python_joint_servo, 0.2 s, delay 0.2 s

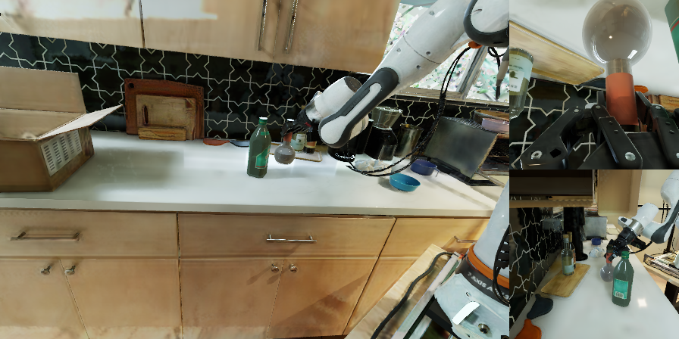R joints 12 15 -17 -130 -14 194 17, 705 -28 168, 73 -5 -68, 8 100 0, 41. Camera 51 663 445, 69 -57 -44, -59 -80 10
arm.servo_j([0.203, 0.265, -0.298, -2.263, -0.248, 3.392, 0.293])
arm.gripper.move(0.041)

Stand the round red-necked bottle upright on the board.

arm.servo_j([0.234, 0.427, -0.348, -2.023, -0.167, 3.285, 0.333])
arm.gripper.move(0.001)
